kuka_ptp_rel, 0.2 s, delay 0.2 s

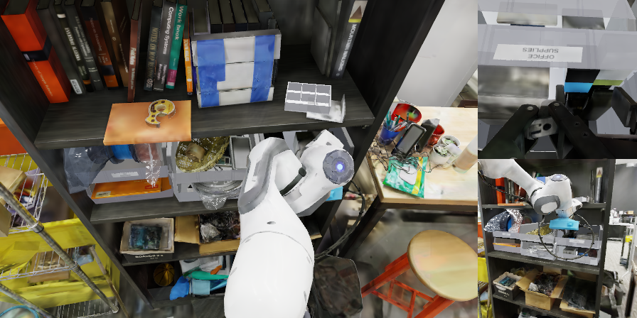R joints -9 -16 -2 -134 39 152 -55, 591 -88 325, 63 17 -76, -24 97 1, 53. Camera -16 3 1053, 63 8 -77, 13 -99 1

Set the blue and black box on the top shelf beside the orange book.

PTP_REL {A1 2.45, A2 2.86, A3 -0.46, A4 1.33, A5 9.57, A6 3.89, A7 -7.88}
GRIP(53.3)
